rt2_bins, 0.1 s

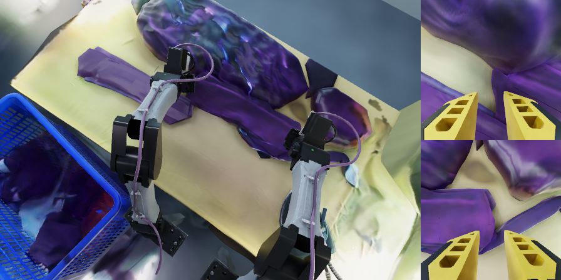R 496 -61 89, 48 4 -88, 9 -100 1, 30. L 454 389 56, 44 25 -86, 52 -85 2, 32. Camera 150 46 888, 21 15 -96, 59 -81 0

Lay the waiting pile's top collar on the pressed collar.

0 128 126 127 128 128 128 171 129 126 127 128 127 128 167
